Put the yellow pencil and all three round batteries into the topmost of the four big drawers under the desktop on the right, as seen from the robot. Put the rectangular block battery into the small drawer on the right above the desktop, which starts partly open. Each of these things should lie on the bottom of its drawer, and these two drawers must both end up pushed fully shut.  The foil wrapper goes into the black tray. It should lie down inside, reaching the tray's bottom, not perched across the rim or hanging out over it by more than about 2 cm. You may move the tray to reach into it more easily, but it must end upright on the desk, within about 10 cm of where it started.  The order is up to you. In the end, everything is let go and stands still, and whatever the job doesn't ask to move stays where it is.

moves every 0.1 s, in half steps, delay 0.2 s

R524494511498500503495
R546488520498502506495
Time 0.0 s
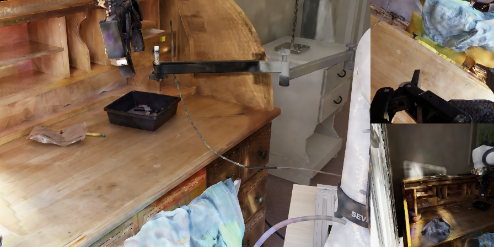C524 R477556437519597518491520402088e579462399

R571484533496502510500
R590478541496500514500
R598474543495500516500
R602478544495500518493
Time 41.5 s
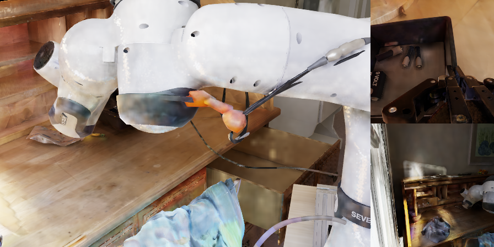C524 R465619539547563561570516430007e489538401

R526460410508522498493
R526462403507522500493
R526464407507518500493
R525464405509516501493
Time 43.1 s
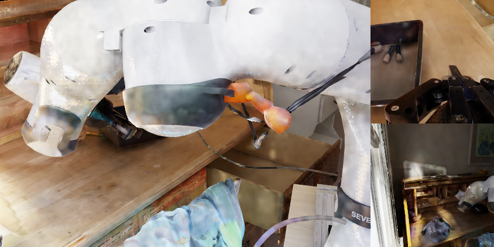C524 R472615502559562551556514418000e495527376

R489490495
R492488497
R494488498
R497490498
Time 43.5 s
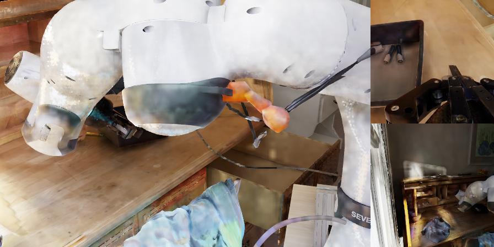C524 R471615502559562552556514419000e494527377

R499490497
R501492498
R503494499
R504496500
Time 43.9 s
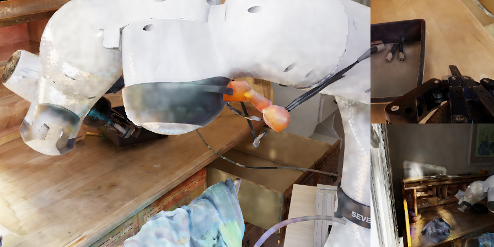C524 R470615501559562552557514419000e495527377

R506498502
R505500503
R503500502
hold
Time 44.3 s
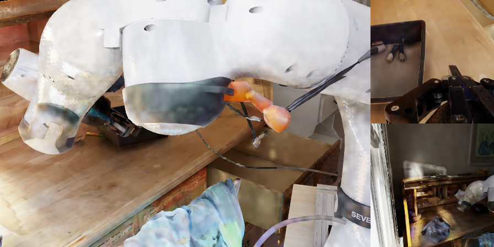C524 R470614501559562552557515419000e495527376

hold
hold
R494500501503504507538
R488498504505510515538
R478498505507518526536
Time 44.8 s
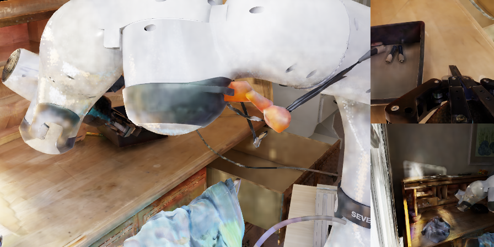C524 R470614501559562552556515419002e495527376

R468498506507524538526
R457500504507528545516
R450502504507530549506
R446502503506532551500
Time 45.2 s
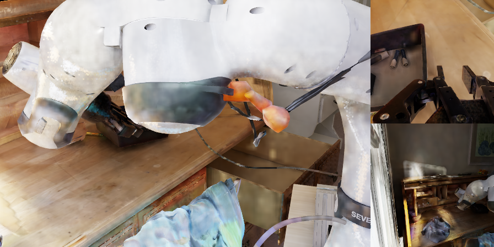C524 R469612502557565550545526415039e495526376

R442504506506532551500
R441504507506534554500
R440506509507534552500e500464533
R440504509507534552500e501466532
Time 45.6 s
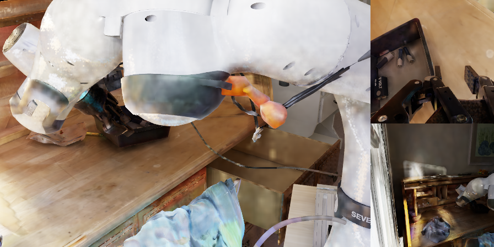C524 R464611502549574546524539411038e495524378

R440504509507534552500
R438506508507536552500
R438504508508536550500
R439502513508538550500
